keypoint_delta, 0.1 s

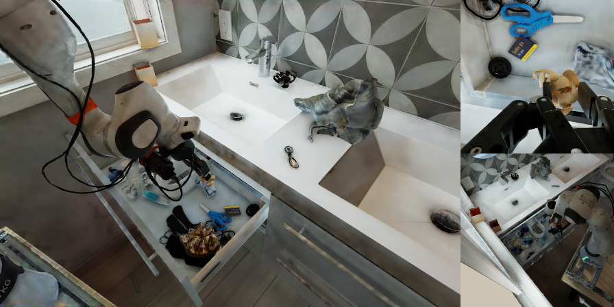R -110 544 481, 38 92 2, -66 26 70, 31. Camera 434, -3 69 73, 100 5 0

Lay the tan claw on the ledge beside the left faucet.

R503400487450519546482500493
